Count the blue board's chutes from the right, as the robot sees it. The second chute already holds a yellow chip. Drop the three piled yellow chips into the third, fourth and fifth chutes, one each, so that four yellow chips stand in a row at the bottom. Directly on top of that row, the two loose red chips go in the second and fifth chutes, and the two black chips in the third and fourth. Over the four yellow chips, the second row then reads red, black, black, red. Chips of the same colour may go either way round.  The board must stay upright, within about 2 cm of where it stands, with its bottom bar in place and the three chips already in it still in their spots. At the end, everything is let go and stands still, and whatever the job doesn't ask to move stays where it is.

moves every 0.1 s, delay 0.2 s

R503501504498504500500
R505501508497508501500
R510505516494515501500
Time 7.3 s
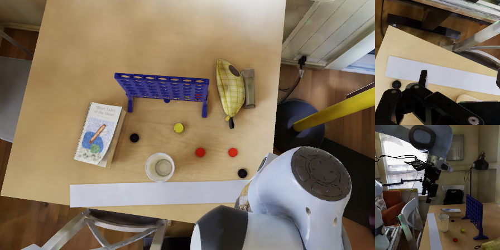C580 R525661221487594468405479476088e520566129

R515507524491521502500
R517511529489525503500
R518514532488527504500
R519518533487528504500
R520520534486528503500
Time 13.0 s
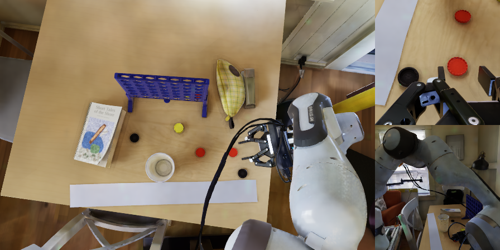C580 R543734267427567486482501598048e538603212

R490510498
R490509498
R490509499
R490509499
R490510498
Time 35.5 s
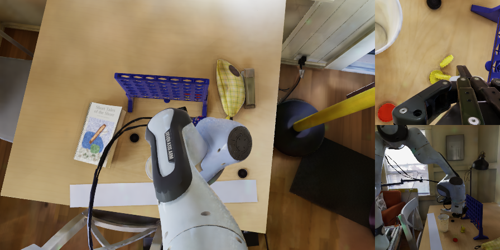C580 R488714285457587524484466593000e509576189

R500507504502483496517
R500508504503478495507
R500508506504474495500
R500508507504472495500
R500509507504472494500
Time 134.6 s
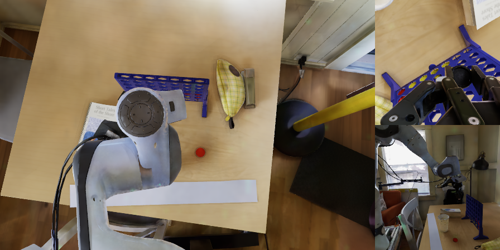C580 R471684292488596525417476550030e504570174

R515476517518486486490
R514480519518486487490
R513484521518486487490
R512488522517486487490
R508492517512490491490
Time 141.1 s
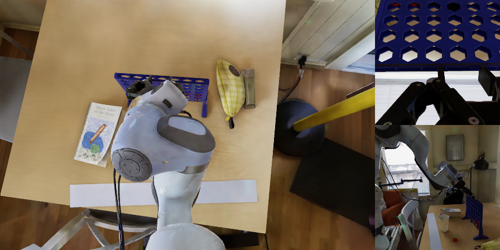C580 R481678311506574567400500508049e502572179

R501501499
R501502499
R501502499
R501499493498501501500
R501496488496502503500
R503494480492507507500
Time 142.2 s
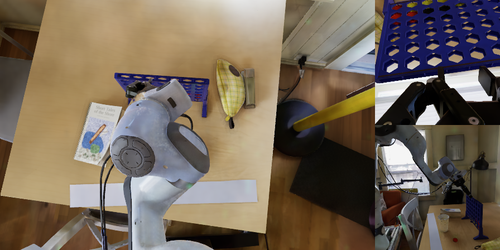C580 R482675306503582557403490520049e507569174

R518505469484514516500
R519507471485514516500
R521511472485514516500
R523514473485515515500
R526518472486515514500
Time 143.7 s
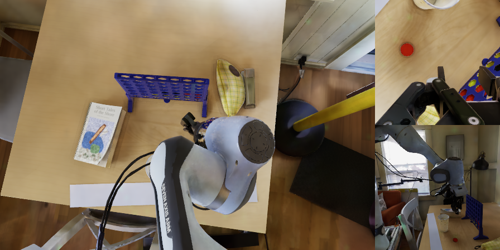C580 R503694275471594515435469570049e515567168

R527533493489511508500
R526532497488512509500
R524531500487513510500
R524533501485515512500
R526535502484516513500
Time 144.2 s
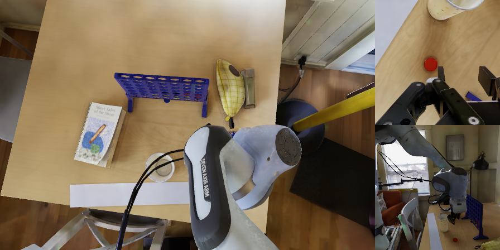C580 R510707266457590505452472583049e515570178

R525536503483516513500
R524536504483516513500
R521536505482516513500
R519535505482516512500
R517528507485513508500
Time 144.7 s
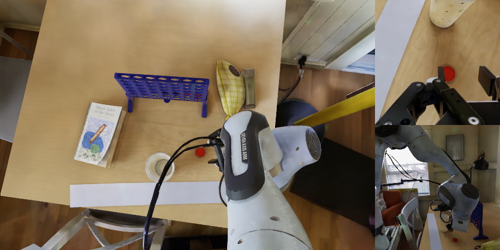C580 R514717263439579499472481594049e516577191

R514526507486512507500
R511523507487511506500
R509521507487510506500
R510520506488509505500
R510519506490508503500
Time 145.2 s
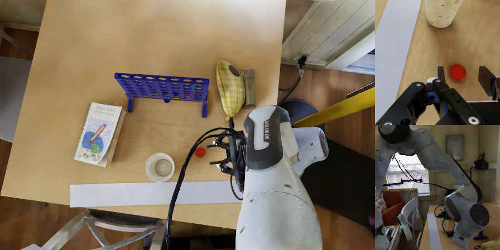C580 R516723263430571497485490598049e519585201

R509519505491507502500
R508518504492506501500
R508517504493505500500
R508514504493504500500
R509512504494504499500
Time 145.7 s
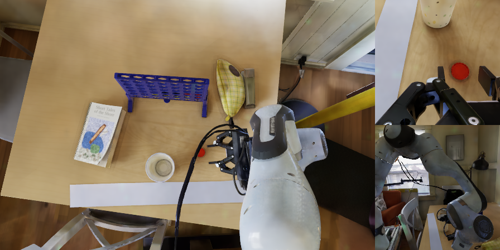C580 R516727264426567496490495599049e520590205

R510509504494504499500
R510508503495504499500
R510508503495504499500
R509508503495503499500
R508507502496502499500
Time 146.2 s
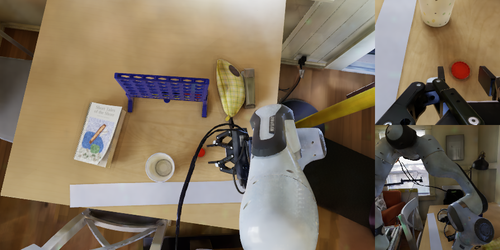C580 R516729264425566496492496600049e521591207

R505506501497501499500
R503504499
R501501499
hold
R500498498
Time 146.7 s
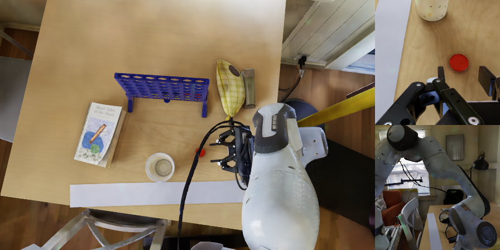C580 R518731265425566496495500600049e522593208

R501498497
R501498497
R500498498
R500498499
R500498499
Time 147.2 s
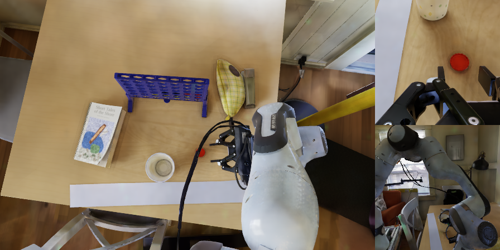C580 R518731265426567495494500600049e522593208

R500498499
R500498499
R492504501
R486509503
R483512504
R483516504
R486519505
R489520505501503498500
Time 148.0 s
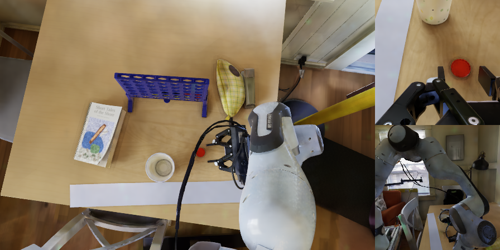C580 R515731265425566494492501600049e521594209

R491520506501503497500
R492520506501503497500
R492519506501503497500
R492519506501503497500
R492518506501502497500
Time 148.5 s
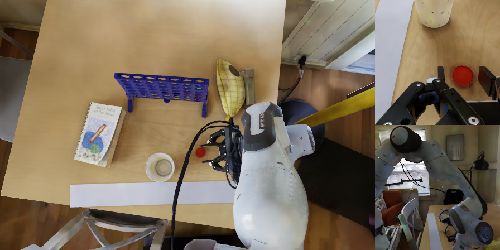C580 R511734265424565493492501600049e520595210

R494516505501502498500
R497515506502502498500
R499513506502503497500
R500513507502503497500
R500512506502502497500
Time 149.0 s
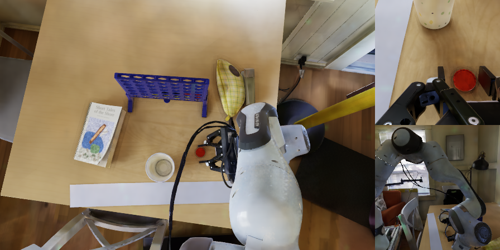C580 R509736264424565492492502600049e520596210

R499512506502502498500
R499511504
R499508502
R501505501
R502501501
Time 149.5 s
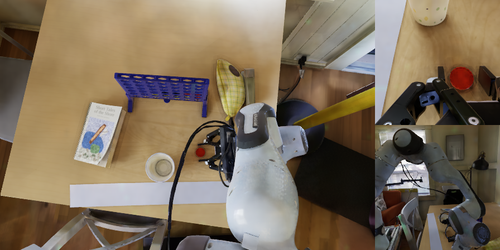C580 R508738266425566495494501600049e519597211

R502499502
R502499501
R502499500
hold
hold
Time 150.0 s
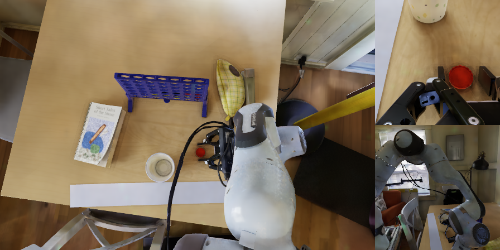C580 R508739266426567495494500600049e518597212

hold
hold
hold
R499499499500500500460
R499499499500500500460
R499499499500500500460
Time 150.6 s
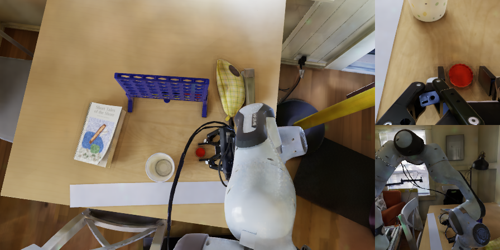C580 R509739266426567495494500600047e518597212

R499499499499500500466
R499500499499500500471
R499500499499500500471
R499500499499500500471
hold
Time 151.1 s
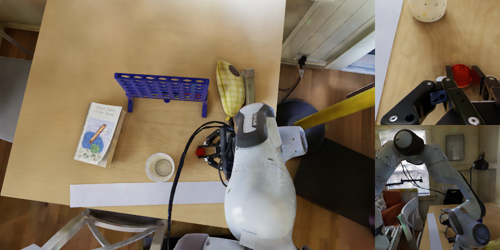C580 R509739266426567495494500600030e518597211

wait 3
R499493499501499498490
R499486499503497497490
R498478499507493492490
R499470499512489487490
R498464499516486484490
R496460497518484483490
R495459496518484483490
R495460495518483483490
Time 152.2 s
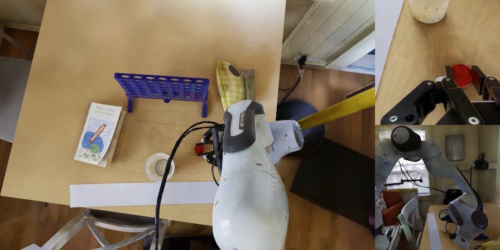C580 R507734269434575495484492598030e514591206

R495459496518483483490
R494459497518483483490
R492456499519483483490
R491454501519483483490
R487449505519483483490
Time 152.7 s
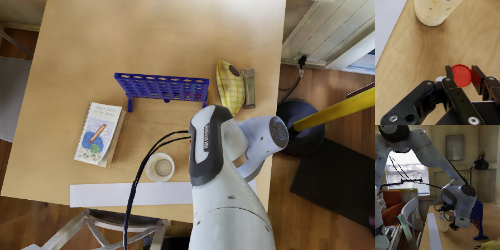C580 R503721271452588501462478590030e509579192

R483444508518484483490
R478439513517486485490
R474436518516487486490
R473436522516488487490
R472438526516488487490
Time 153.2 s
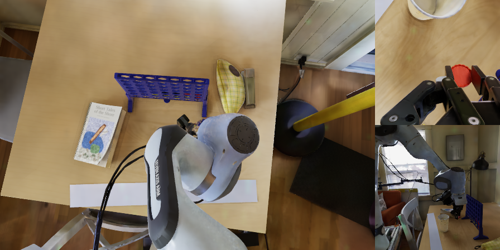C580 R495702277472595513437472572030e509570176

R472445528517487486490
R472450531517486485490
R475458532518485485490
R478464532518485485490
R481470531518485484490
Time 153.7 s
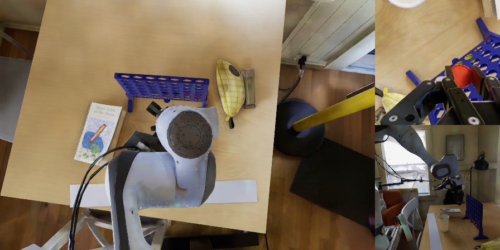C580 R484684285485595526422473556030e511567167

R483474530518485484490
R484478530518485484490
R485482531517485484490
R486486532517484484490
R487490533517484485490
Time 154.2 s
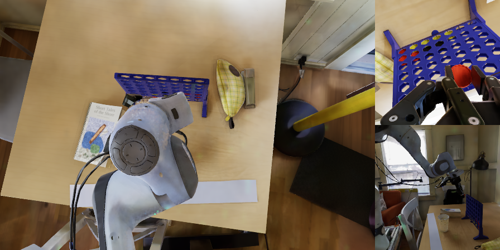C580 R477674296499589546407482532030e510567168

R491493527512489489490
R494496526511490490490
R495497526511490490490
R496497526511490491490
R497498522509492493490
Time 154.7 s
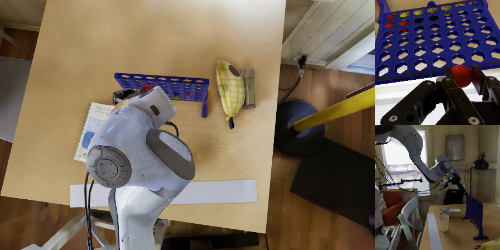C580 R474673302505581558402493517030e507568171

R497498520506494495490
R497498518505496497490
R496498518504497498490
R497499517503497498490
R498499517503497499490
